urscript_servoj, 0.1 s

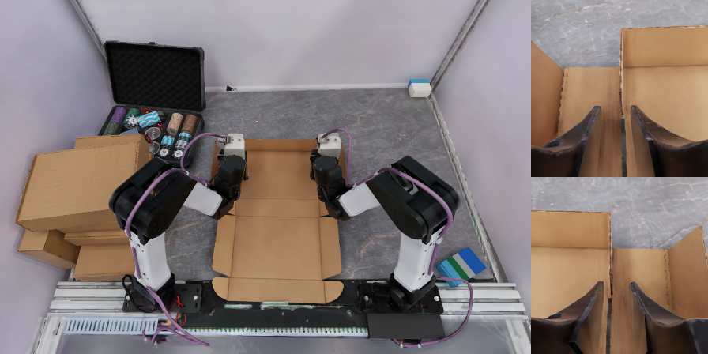R joints 34 111 38 51 33 10, 407 -134 41, 95 -2 -32, -1 -100 3, 25. L joints -34 111 39 49 -32 -10, 410 134 37, 94 0 -35, -1 -100 -3, 26. Camera -110 12 852, 49 3 -87, 1 -100 -3
servoj([0.5882, 1.9371, 0.6625, 0.8868, 0.5778, 0.1790]) # right
rq_move(180) # right
servoj([-0.5873, 1.9388, 0.6785, 0.8551, -0.5507, -0.1772]) # left
rq_move(178) # left

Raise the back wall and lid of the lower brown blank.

servoj([0.6505, 1.7589, 0.6065, 0.6900, 0.6165, 0.2604]) # right
servoj([-0.6528, 1.7538, 0.6229, 0.6611, -0.6006, -0.2624]) # left
rq_move(179) # left
